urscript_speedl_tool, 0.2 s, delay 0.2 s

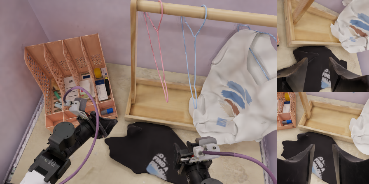R 142 582 124, -13 28 95, 99 3 13, 36. L -99 673 234, 57 29 76, 71 -65 -28, 40. Camera 912, 1 88 47, 100 -1 0

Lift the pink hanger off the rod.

speedl(in_tool([-0.005, 0.001, 0.000, 0.01, -0.01, -0.01]), a=5) # right
rq_move(151) # right
speedl(in_tool([0.010, 0.088, 0.077, -0.10, 0.09, -0.40]), a=5) # left
rq_move(140) # left
